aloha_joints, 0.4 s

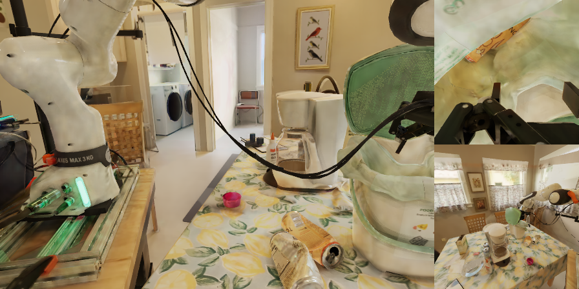R joints -31 48 3 -69 31 109 -81, 699 -245 219, 18 51 -84, -67 69 27, 72. Camera 260 -633 383, 12 96 -27, 99 -14 -4
[-0.545, 0.837, 0.059, -1.197, 0.539, 1.900, -1.405, 0.82]

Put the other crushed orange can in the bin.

[-0.520, 0.578, 0.025, -1.501, 0.422, 1.973, -1.494, 0.82]
